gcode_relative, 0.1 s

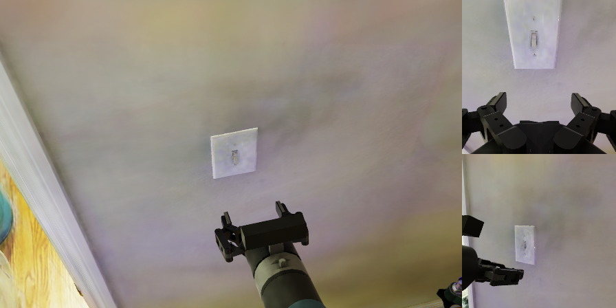R 606 -72 290, 90 13 -42, 14 -99 0, 85. Camera 154 7 1091, 59 -5 -81, -9 -100 0

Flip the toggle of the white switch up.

G91 G1 X4.5 Y1.7 Z0.4 A0.4 B-2.7 C0.0 S45.0
